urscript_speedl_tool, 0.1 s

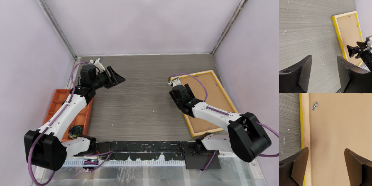R 263 774 421, 22 58 78, 83 -53 16, 65. L -124 629 446, 59 42 69, 69 -70 -17, 48. Camera 859, -2 87 50, 100 2 0

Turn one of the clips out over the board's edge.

speedl(in_tool([0.000, 0.000, 0.000, 0.03, 0.01, 0.01]), a=5) # right
rq_move(66) # right
speedl(in_tool([0.000, 0.000, 0.000, 0.00, 0.00, 0.00]), a=5) # left
rq_move(117) # left
